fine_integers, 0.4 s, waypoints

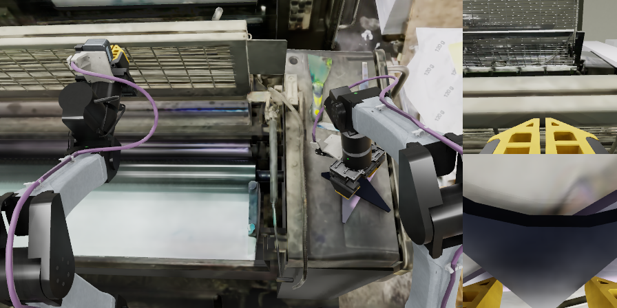R 326 -209 16, -21 -19 -96, 72 -69 -2, 56. L 508 299 254, 100 -1 5, -1 -100 0, 0. Camera -5 -6 854, 43 9 -90, 4 -100 -8
32562,-20925,1568,27746,11849,-4134,5631,50783,29939,25448,21617,-102,22623,0

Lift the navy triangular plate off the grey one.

32736,-20777,1661,27703,11958,-4111,1578,55228,30037,24657,22324,94,22107,0
